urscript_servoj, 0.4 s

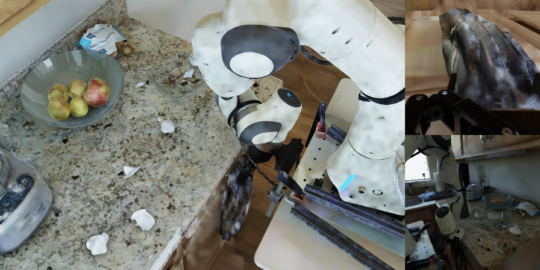R joints 29 49 -15 -146 147 146 -124, 270 23 -139, 17 15 -97, 6 98 17, 88. Camera 83 660 946, 28 -52 -80, -88 -47 0
servoj([0.5121, 0.8630, -0.2601, -2.5418, 2.5575, 2.5541, -2.1582])
rq_move(0)

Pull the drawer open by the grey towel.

servoj([0.5425, 0.8637, -0.2843, -2.5501, 2.5613, 2.5243, -2.1601])
rq_move(157)
